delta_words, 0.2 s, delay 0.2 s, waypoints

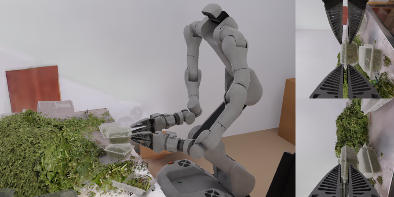R -75 753 1593, -89 2 -46, 2 100 0, 22. L -71 753 1500, -92 2 38, 2 100 -1, 10. Camera 884, 0 34 94, 100 0 0

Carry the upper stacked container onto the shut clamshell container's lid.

R left 5 down 2 away 2 tipaway 0 open 1 L right 0 tipaway 0 close 7
